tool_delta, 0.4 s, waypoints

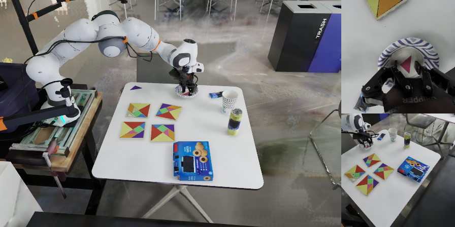R 100 906 1252, 0 100 0, -66 0 75, 53. Camera 920, 0 65 76, 100 0 0

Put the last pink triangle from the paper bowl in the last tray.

R501500499500500501473
